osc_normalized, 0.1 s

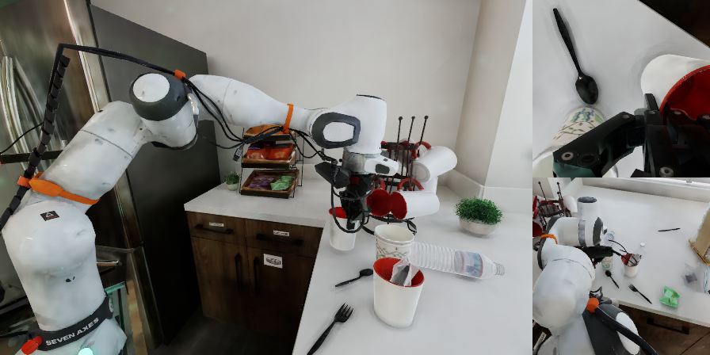R 646 -239 117, -1 8 -100, 47 88 7, 5. Camera 130 -565 426, 56 79 -27, 81 -59 -5

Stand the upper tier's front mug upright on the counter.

[0.001, -0.001, -0.026, 0.000, 0.000, 0.000, 1.00]
